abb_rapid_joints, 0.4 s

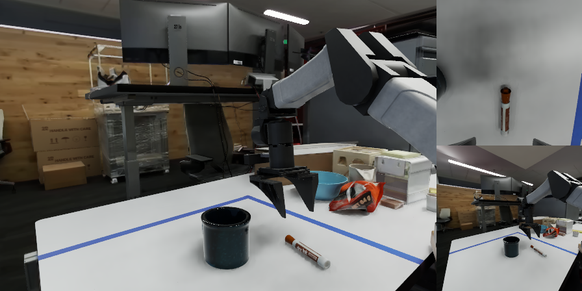R joints -17 144 126 -80 0 -5, 391 -121 91, -13 4 -99, -21 -98 -1, 74. Camera 54 342 311, 80 -59 -14, -60 -80 -2
MoveAbsJ [-16.6,144.1,126.3,-79.9,0.1,-4.7], vmax, fine, tool0;
g_MoveTo 74.0;

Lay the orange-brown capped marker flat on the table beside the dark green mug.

MoveAbsJ [-16.5,141.7,126.2,-83.6,0.4,-4.5], vmax, fine, tool0;
g_MoveTo 73.8;
